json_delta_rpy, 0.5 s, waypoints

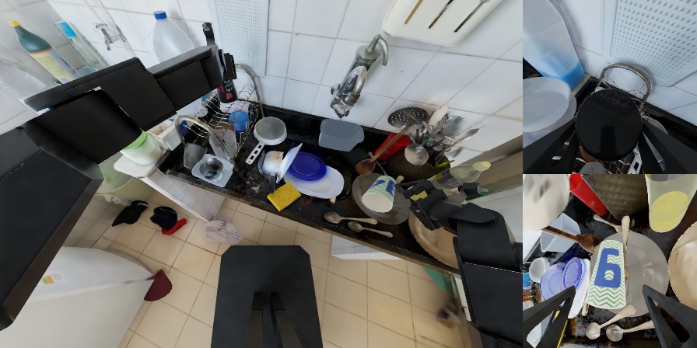R 391 -447 118, 68 -1 -73, -56 -65 -51, 99. L 822 174 286, 82 6 -58, 13 -99 8, 67. Base. Camera 218 27 570, 50 0 -86, 0 -100 0

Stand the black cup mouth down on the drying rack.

{"right": {"position": {"x": 0.0, "y": 0.2, "z": 0.0}, "grip": 1.00}, "left": {"position": {"x": -0.5, "y": 0.3, "z": -5.0}, "rotation": {"roll": -0.1, "pitch": 0.3, "yaw": 0.0}, "grip": 0.60}}
